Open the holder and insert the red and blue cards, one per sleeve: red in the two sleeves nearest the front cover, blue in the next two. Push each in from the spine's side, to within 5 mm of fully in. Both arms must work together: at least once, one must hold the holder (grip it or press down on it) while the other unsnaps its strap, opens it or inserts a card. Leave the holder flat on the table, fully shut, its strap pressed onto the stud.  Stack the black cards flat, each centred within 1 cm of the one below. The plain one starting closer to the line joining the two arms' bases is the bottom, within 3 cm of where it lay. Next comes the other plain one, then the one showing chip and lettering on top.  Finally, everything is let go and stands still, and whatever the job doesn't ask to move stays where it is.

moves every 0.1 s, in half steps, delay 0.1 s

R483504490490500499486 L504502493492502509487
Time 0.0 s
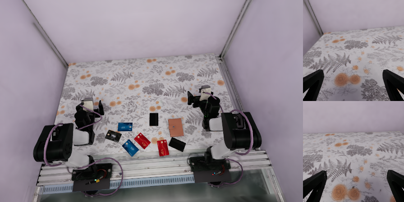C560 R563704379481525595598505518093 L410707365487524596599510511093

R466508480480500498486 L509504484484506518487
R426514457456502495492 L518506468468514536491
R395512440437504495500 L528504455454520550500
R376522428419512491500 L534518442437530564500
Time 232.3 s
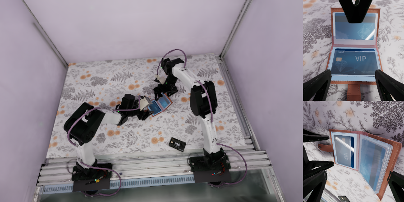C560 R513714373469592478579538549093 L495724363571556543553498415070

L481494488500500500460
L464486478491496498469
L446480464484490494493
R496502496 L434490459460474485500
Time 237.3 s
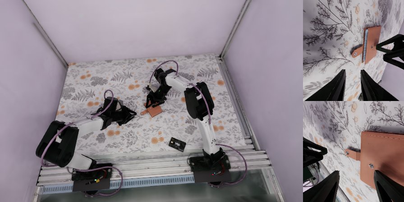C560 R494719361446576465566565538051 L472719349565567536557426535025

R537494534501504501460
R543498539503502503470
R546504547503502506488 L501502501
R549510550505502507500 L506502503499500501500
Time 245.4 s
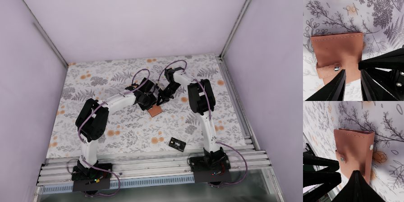C560 R505724367442571461562570534000 L500721365539589522576455547025

R500450508506502503500 L498458496
R499450510507504504500 L500456500504502496500
R501450511507504504500 L501456501505502494500
R499454513509502505500 L504458504507502493500
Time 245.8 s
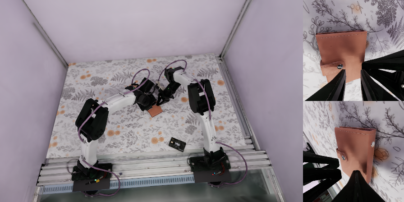C560 R506723366442571460563570534000 L499720364538590520577457548025

R499464510507502504500 L504466504505500494500
R500482508 L502482504
L500500503
R503508500 L499510499
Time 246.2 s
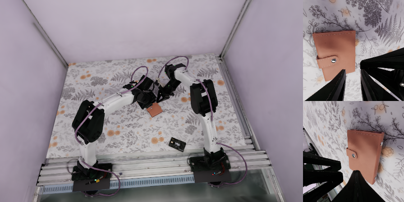C560 R505717368441572464562570537000 L500714365540588524576453546025

R500510500 L499512499
R499508499 L500510497
R499508499 L499510499
R500508500 L500510497
R500508500 L499510499
R499508499 L501510499
R499508499 L500510497
R500508500 L500510497
R500508500 L499510499
R510500507501500496540 L499510499497500500540
R519492512504500490540 L499510499499502501540
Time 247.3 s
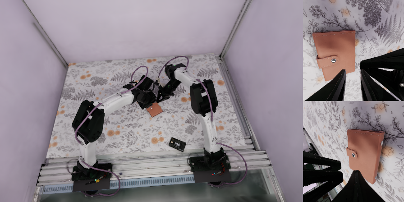C560 R505717368441572464562570537005 L500714365540588524576453546032

R550470529513500477540 L491504492499502501540
R563436538518498471540 L488494492501502499530
R581422544524496459540 L462482479499502501524
R587408541522496458533 L440470462499502504510
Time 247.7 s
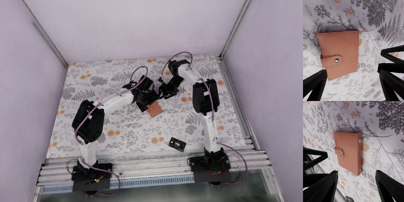C560 R514714375449581472571558540069 L498715364539590522576456547088

R575432519515494462514 L417450449497502506500
R574464505507494463507 L398424445500502506500
R558496493497496470500 L393416446500502506500
R542506492498496479500 L392428440498504509500
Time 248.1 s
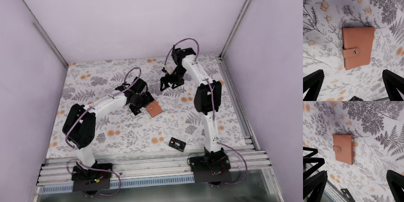C560 R521701381460590481577544545092 L488710358536591520577458548093

R528510493498494485500 L414454443496504510500
R520510493498494490500 L432474449493506510500
R517508496498494490500 L457490461493506507500
R515508498500494492500 L472496474496504504500
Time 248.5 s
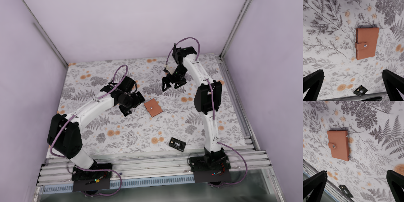C560 R523701380464591480579541545092 L477702352534592520578460548093

R513506498500496494500 L478496483
R508504500 L484492485
R506500500 L484488488
L485488489
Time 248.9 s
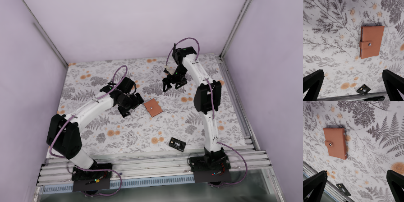C560 R525702380467592479579539547092 L476703351533593518579462548093

L487490491
L491494495
L496500496
L499504499
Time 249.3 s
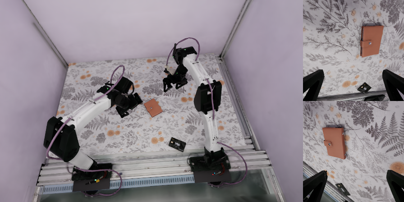C560 R525702380468592479579539547092 L474701350534592519579462548093

hold
hold
hold
hold
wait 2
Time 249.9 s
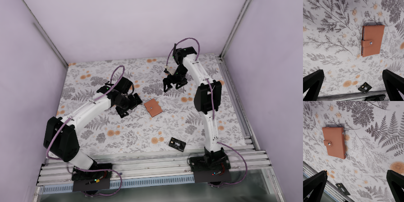C560 R525703380468592479580539547092 L474702349533593518579462547093

hold
hold
R497496500
hold
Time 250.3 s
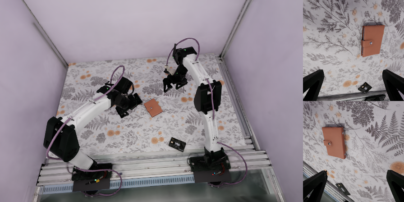C560 R525703380468592479580539547092 L474702349533593518579462547093

hold
hold
hold
hold
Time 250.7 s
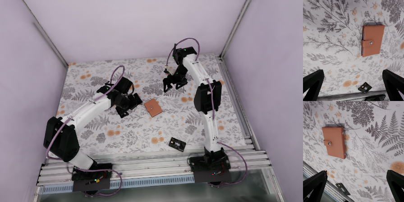C560 R525703380468592479580539547092 L474702349533593518579462547093

done
